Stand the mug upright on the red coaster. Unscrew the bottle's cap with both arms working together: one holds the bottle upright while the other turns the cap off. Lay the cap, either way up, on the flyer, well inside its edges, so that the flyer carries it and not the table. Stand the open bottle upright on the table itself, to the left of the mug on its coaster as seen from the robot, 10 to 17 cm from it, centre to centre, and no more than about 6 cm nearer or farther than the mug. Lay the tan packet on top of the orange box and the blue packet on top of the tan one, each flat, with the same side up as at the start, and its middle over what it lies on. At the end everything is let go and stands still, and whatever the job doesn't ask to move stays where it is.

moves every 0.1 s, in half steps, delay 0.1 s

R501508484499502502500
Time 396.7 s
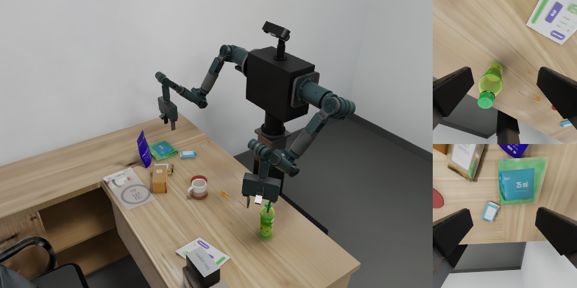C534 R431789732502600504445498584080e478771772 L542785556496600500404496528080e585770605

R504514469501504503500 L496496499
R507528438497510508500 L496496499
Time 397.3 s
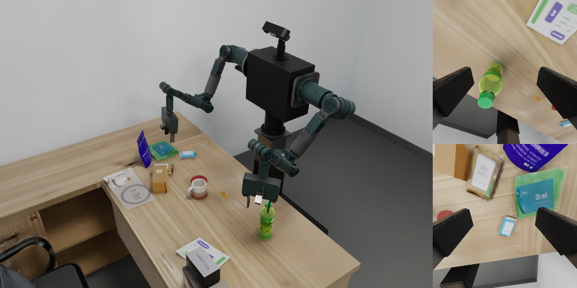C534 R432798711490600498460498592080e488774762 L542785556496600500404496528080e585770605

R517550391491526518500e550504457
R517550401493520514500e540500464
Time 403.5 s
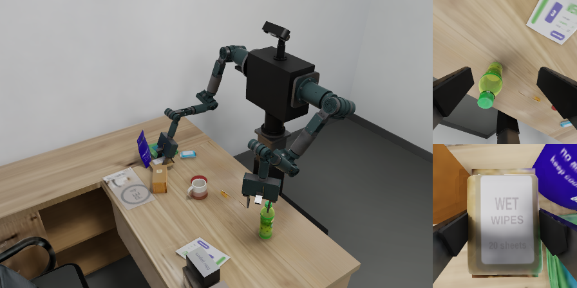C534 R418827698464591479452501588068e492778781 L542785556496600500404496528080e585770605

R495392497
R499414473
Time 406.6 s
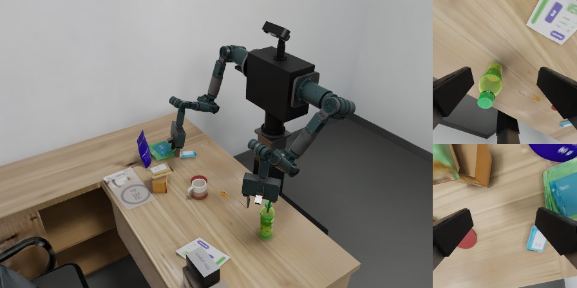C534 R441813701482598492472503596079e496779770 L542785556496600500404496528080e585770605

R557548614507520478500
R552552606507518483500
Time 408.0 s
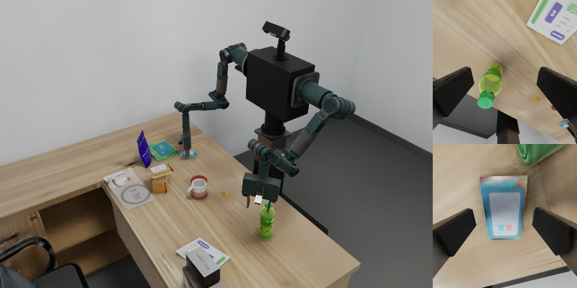C534 R455836730499600499490501599072e511783791 L542785556496600500404496528080e585770605

R502524501
R502506501
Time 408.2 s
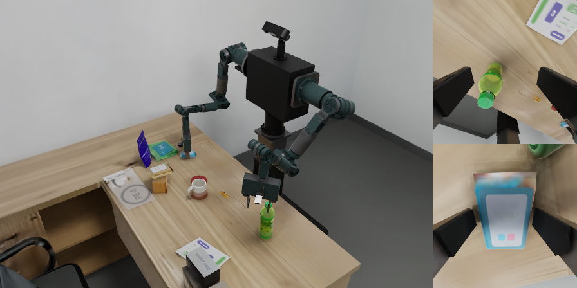C534 R455840730500600499490501599072e512783791 L542785556496600500404496528080e585770605

hold
hold
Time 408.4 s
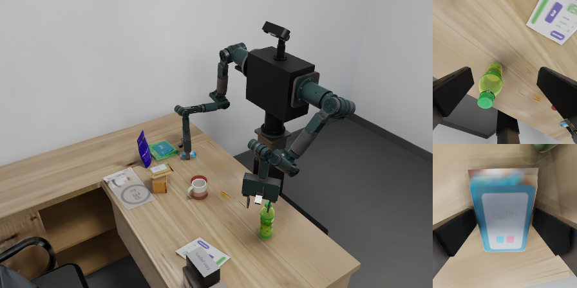C534 R455840730500600500490500599072e512783792 L542785556496600500404496528080e585770605

R500500500500500500470
R500500500500500500470
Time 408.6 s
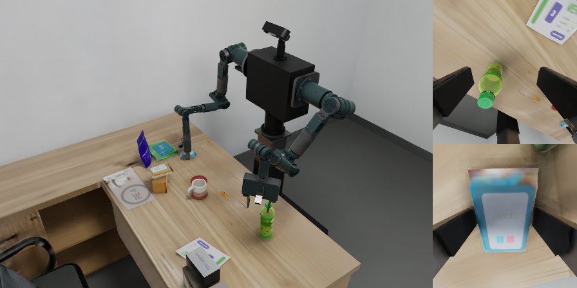C534 R455840730500600500490500599063e512783791 L542785556496600500404496528080e585770605

R500500500500500500489
R500500500500500500491
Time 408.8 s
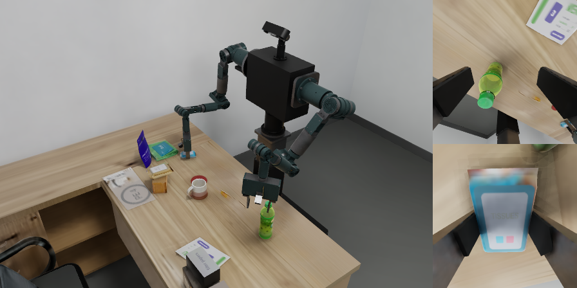C534 R455840730500600500490500599051e512783791 L542785556496600500404496528080e585770605

R500498500500500500491
R500498500500500500491
R500482500
R500462500
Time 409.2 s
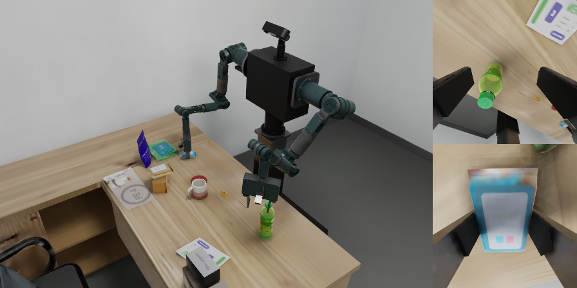C534 R456840730500600500490500599051e512783791 L542785556496600500404496528080e585770605

R493434488500498500490
R488414478500494500490
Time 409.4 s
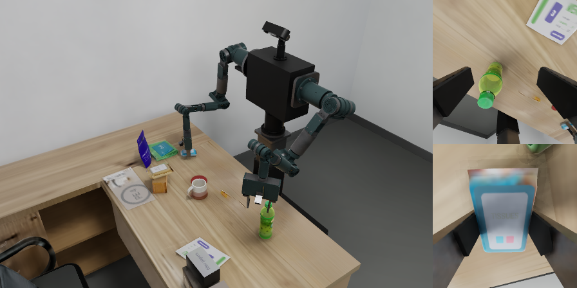C534 R456835730501600500489500599051e511783790 L542785556496600500404496528080e585770605

R468414443499490502490
R452420413499486502490
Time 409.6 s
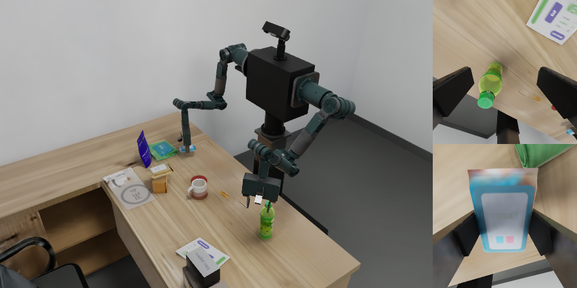C534 R454826727501600500486500599051e505782786 L542785556496600500404496528080e585770605

R445432394499482502490
R443442390499482502490
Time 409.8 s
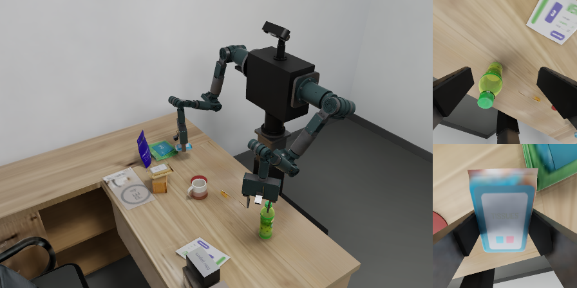C534 R449818717500600500481500598051e497780777 L542785556496600500404496528080e585770605

R443450383499480502490
R441458382497478501490
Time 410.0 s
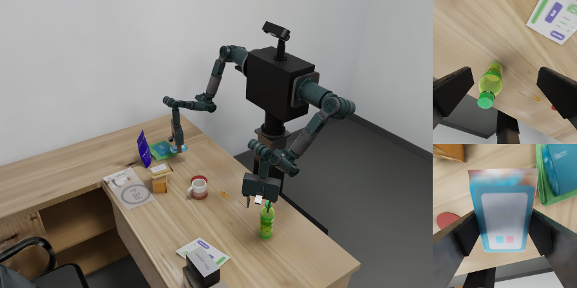C534 R443813705500600500474500596051e489775767 L542785556496600500404496528080e585770605

R441466382498478499490
R441468382500480500490
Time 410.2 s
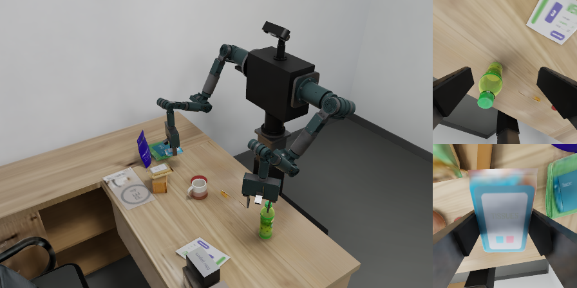C534 R437809693501600500466501594051e482769756 L542785556496600500404496528080e585770605

R442478380500482500490
R441486382500484500490
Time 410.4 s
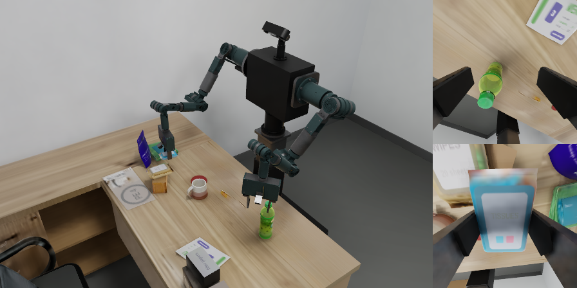C534 R430807681501600500459501591051e477761746 L542785556496600500404496528080e585770605

R457504409500488500490
R470516432500492500490
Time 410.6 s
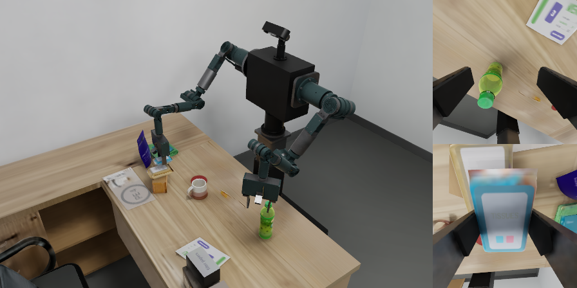C534 R424806669500600499454501589051e473752737 L542785556496600500404496528080e585770605

R486524467
R499524490
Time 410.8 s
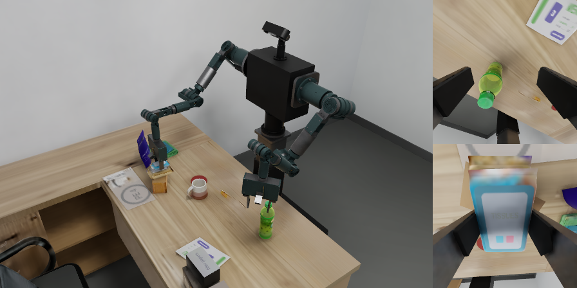C534 R422810663500600500452500588051e472746732 L542785556496600500404496528080e585770605

R501516498
R502504501
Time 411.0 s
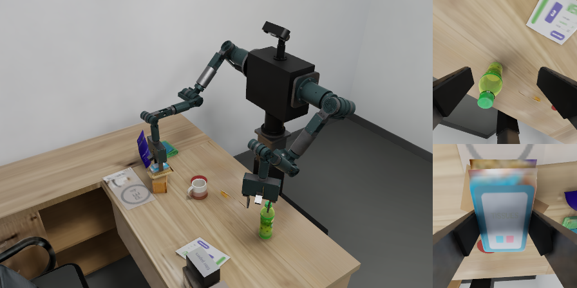C534 R422811662500600500452500588051e472745731 L542785556496600500404496528080e585770605

hold
hold
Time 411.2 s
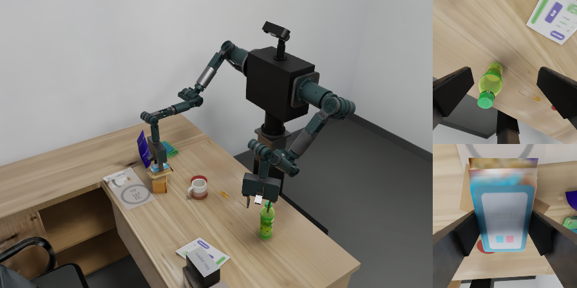C534 R422811663500600500452500588051e472745731 L542785556496600500404496528080e585770605

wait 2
R500500500500500500521
R500498500500500500521
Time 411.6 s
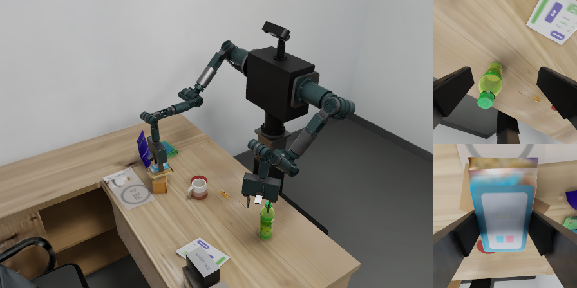C534 R422812663500600500452500588057e472745731 L542785556496600500404496528080e585770605

R500480500500500500508
R498462499
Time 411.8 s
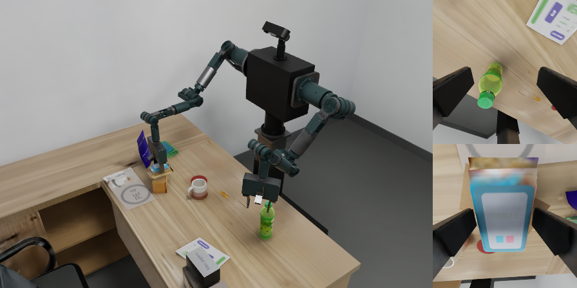C534 R422811663500600500452500587071e472745731 L542785556496600500404496528080e585770605

R516444494
R535430490501500503500
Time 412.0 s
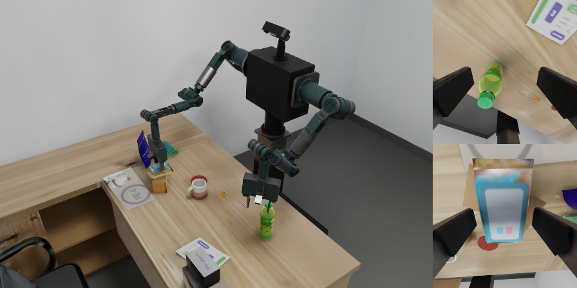C534 R423807663501600501452500587071e472745731 L542785556496600500404496528080e585770605

R578458480504502505500
R618490470507502504500
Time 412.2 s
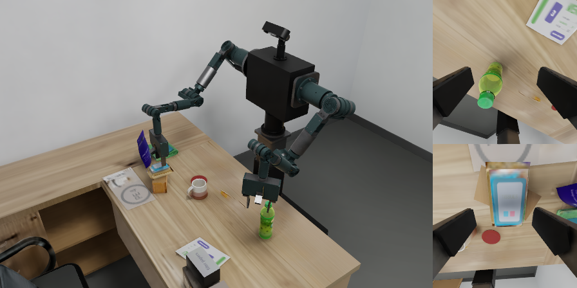C534 R427799661499600501452499588071e474746730 L542785556496600500404496528080e585770605

R637524466508500503500
R636540468507500504500e557534494
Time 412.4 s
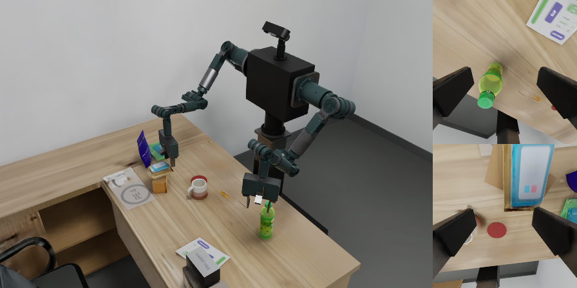C534 R441800658498600504453496588071e480749728 L542785556496600500404496528080e585770605

R630552471505498503500e550530497
R620558474505498503500
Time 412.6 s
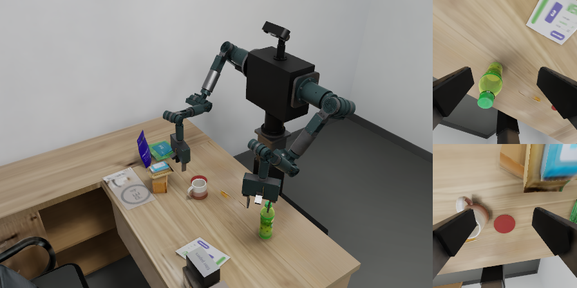C534 R455804655496600506454493588071e486753727 L542785556496600500404496528080e585770605

R584550481
R554540488503500499500
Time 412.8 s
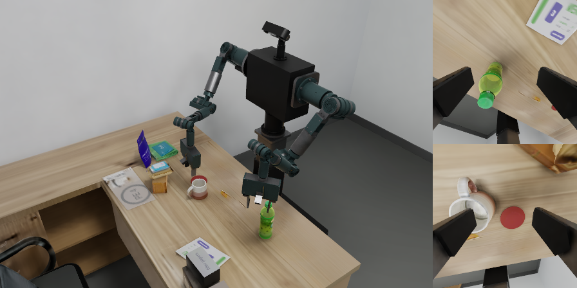C534 R467810652496600507453491588071e491755727 L542785556496600500404496528080e585770605

R524524497e500498500
R507506500e489496502
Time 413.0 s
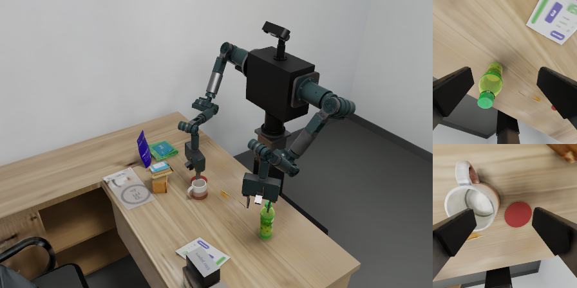C534 R471814651496600509454490588071e494756726 L542785556496600500404496528080e585770605

hold
hold
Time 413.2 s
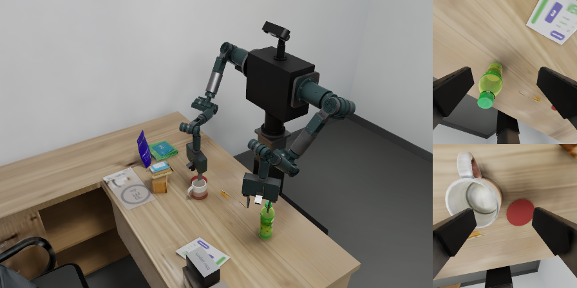C534 R472814651496600509453490588071e493756727 L542785556496600500404496528080e585770605

hold
R497514493500500500466
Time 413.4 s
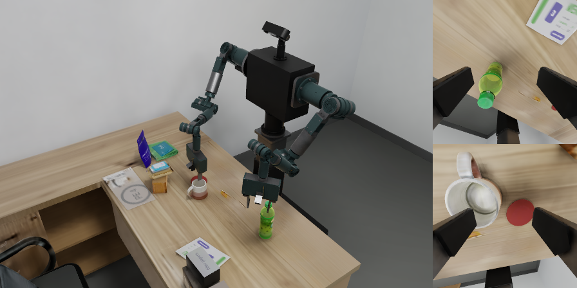C534 R472814651496600509453490588071e493756727 L542785556496600500404496528080e585770605

R492528487502500501466
R496540492502500501487
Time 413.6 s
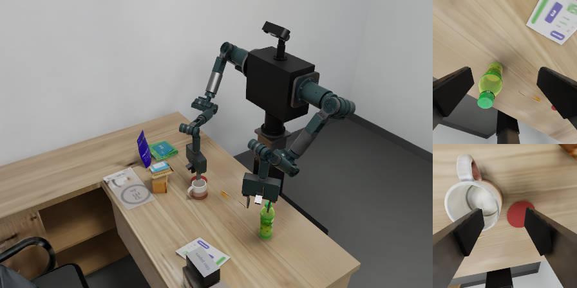C534 R471817651495599509453490588046e493755726 L542785556496600500404496528080e585770605

R501550496
R500542500e485496505
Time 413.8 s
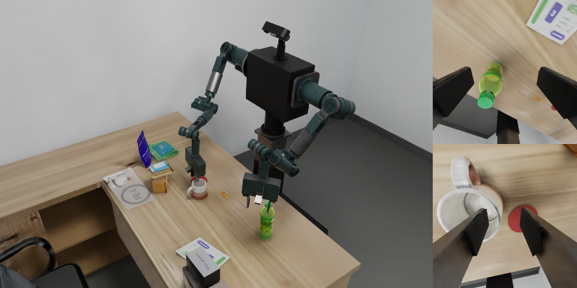C534 R470821649495599509454489588039e493755725 L542785556496600500404496528080e585770605

R502530501e480494506
R500512500
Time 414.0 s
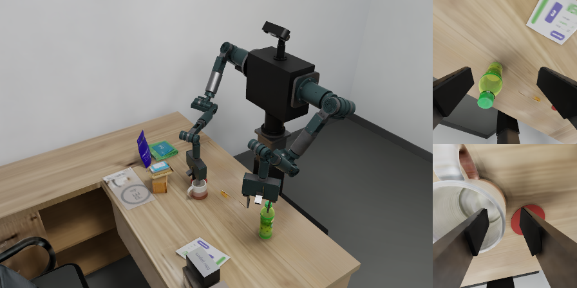C534 R471825649496599509453490588038e492755726 L542785556496600500404496528080e585770605

hold
hold
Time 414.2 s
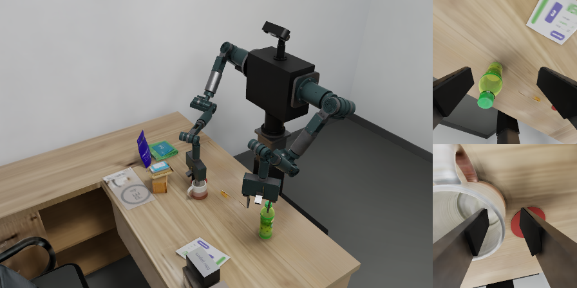C534 R470826649495599509453490588038e491754726 L542785556496600500404496528080e585770605

hold
R500500500500498500461
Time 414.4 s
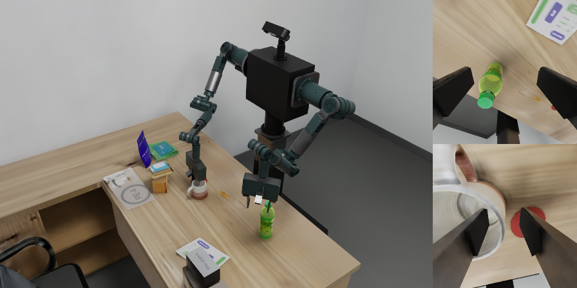C534 R470826649495599509453490588038e491754726 L542785556496600500404496528080e585770605

R500500500500498500461
R500500500500500500484
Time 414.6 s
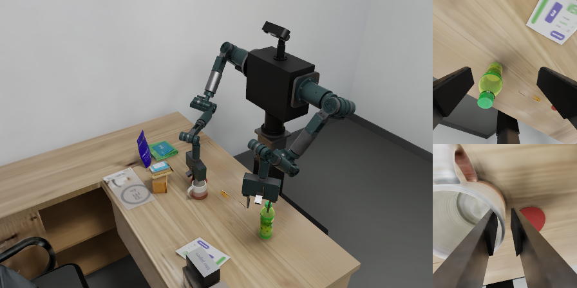C534 R471826649495599509453490588012e491754726 L542785556496600500404496528080e585770605

R500500500500500500493
R500500500500500500493
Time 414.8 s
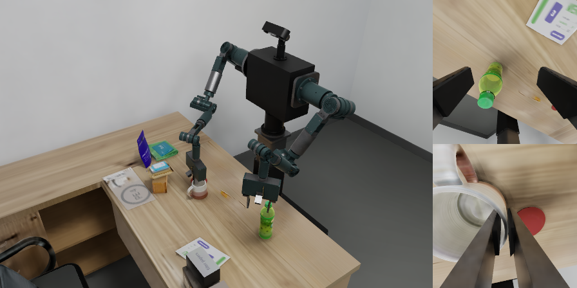C534 R470826649495599509453490588007e491754726 L542785556496600500404496528080e585770605

R500500500500500500493
R501480503
R500462507
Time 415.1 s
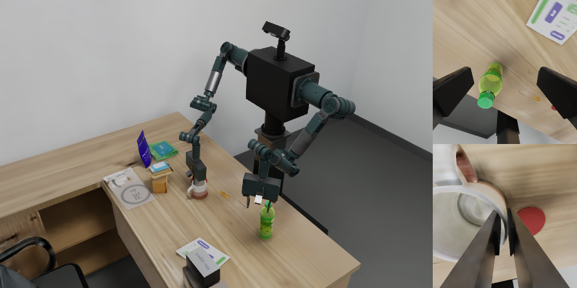C534 R471826650495599510453489588007e491754726 L542785556496600500404496528080e585770605

R499454545
R499446581
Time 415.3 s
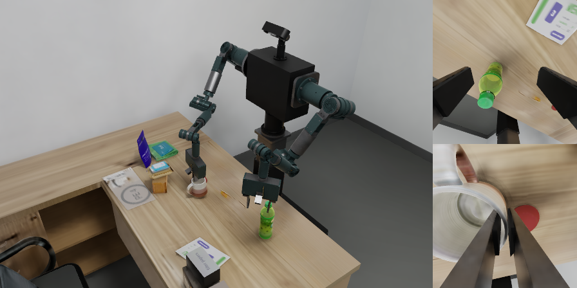C534 R470821652495599509453489588007e490756729 L542785556496600500404496528080e585770605

R495474609e467552601
R499502621e473554614
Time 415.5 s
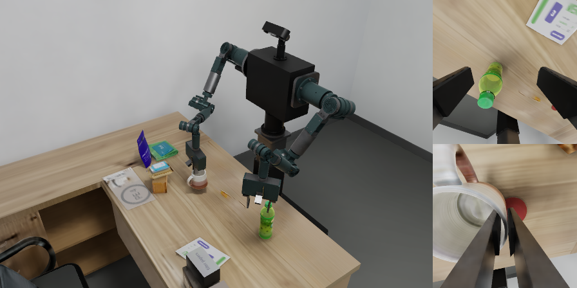C534 R470815661495599509453490588007e487761737 L542785556496600500404496528080e585770605

R498532594
R499550559
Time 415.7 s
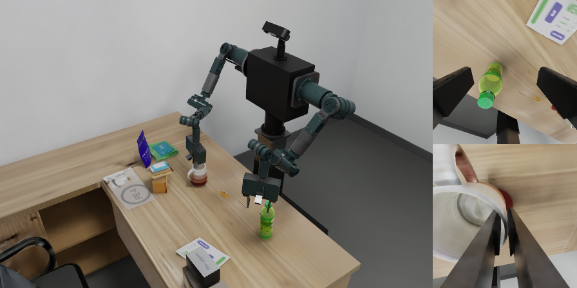C534 R470817674495599509453489588007e485766748 L542785556496600500404496528080e585770605

R500544529
R499532509
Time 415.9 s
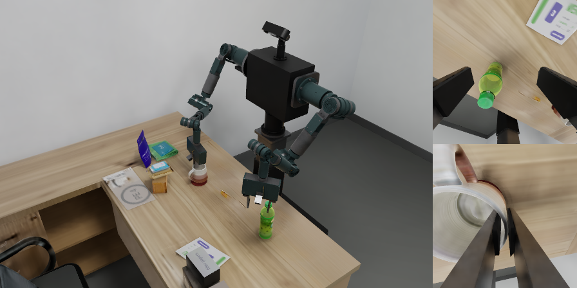C534 R470823679495599510453489588007e485769754 L542785556496600500404496528080e585770605

R500516500
R502504501
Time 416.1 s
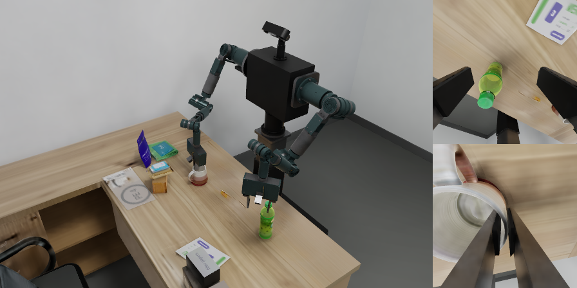C534 R470825679495599510453489588007e486770755 L542785556496600500404496528080e585770605

hold
hold
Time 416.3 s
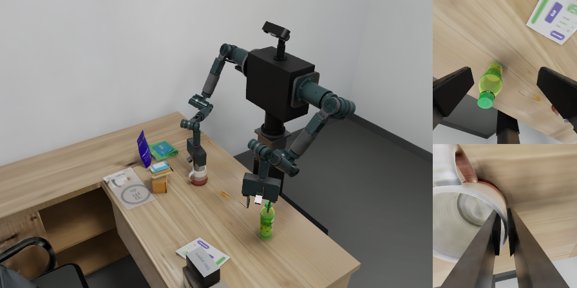C534 R470825679495599510453489588007e486770755 L542785556496600500404496528080e585770605

R500500500500500500531 L509496511501510498484
R498498499500500500531 L520494520501520498484
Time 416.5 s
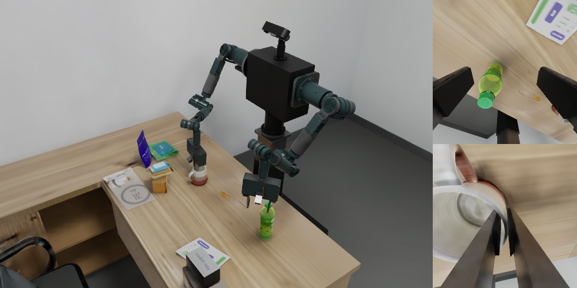C534 R470825679495599510453489588014e486770755 L542785556496600501404496529075e585770605

R500490500500500500516 L534488532501546496494
R500482500 L545484541501568491500e545518460
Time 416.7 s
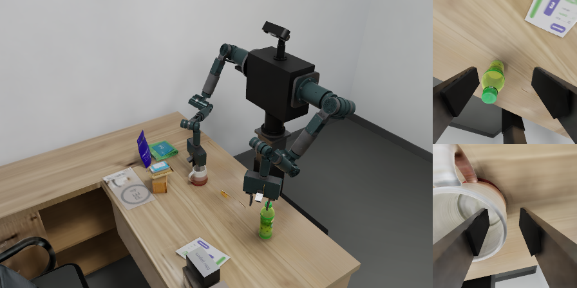C534 R470825679495599510453489588037e486770755 L544784559497600502409496540066e586771604

R498462499 L545488541501568491500e546516459
R498446499 L547492538501564491500
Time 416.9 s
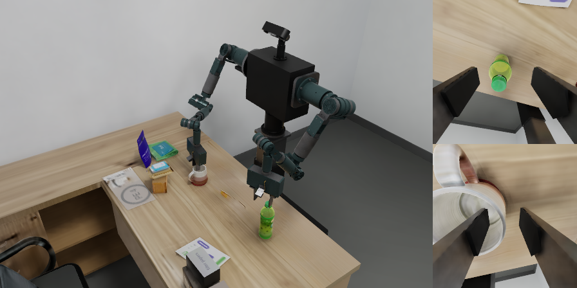C534 R470823680495599510453489588037e485769754 L549782564501600503422499563065e590772601

R498450499 L532502528502544494500
R498460499 L517514518501526498500
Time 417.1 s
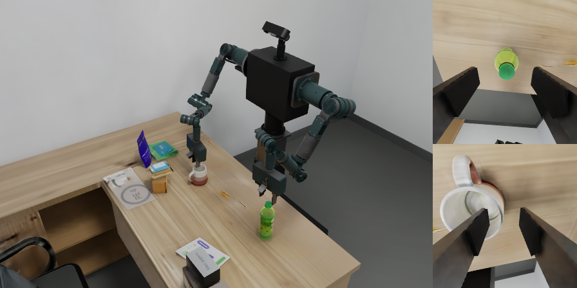C534 R470817680495599510453489588037e484768753 L553781567504600502438501578065e592773601

R498480499 L507512512501512498500
R499494497 L503504507
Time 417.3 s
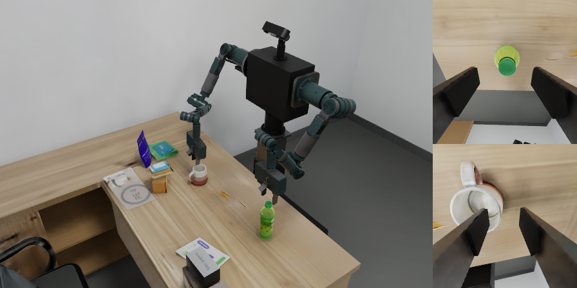C534 R470814679495599510453489588037e483768752 L555783569505600502444501583065e591774606

hold
hold
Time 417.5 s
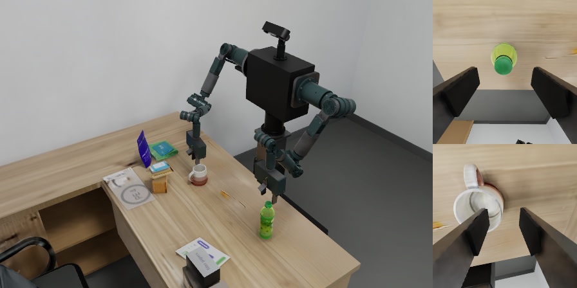C534 R470813679494599510453489588037e483767752 L555783570505600503445500583065e590774608

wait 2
L499520497499500502483
L501542496501500503483
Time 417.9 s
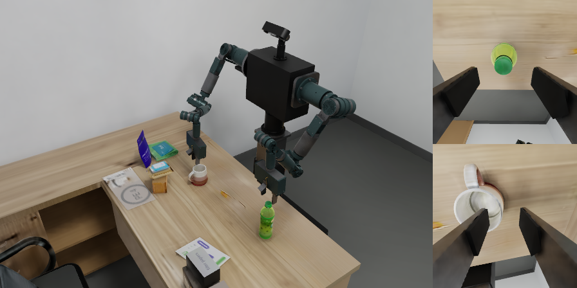C534 R470813679494599510453489588037e483767752 L554784569505600503445500583060e591774609

L506544499503500499494
L504538501e537516495
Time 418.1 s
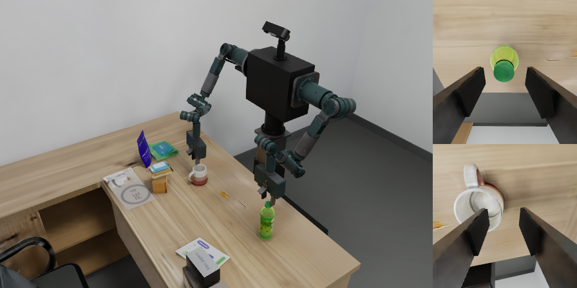C534 R470813679494599510453489588037e483767752 L554788569504600503445500583050e594776610

L502520501e527510489
L504506498
